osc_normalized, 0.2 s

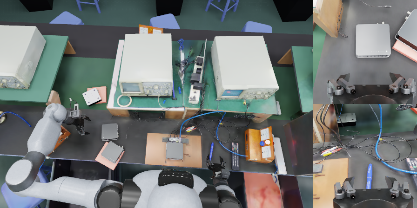R 255 -298 85, 76 -8 -64, -11 -99 0, 70. L 386 504 107, 5 -29 -96, -99 -16 0, 89. Camera 29 45 1307, 42 3 -91, 6 -100 0

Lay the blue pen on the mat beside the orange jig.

[-0.039, 0.008, 0.083, -0.002, 0.004, 0.000, -1.00, 0.000, 0.000, 0.000, 0.000, 0.000, 0.000, -0.99]
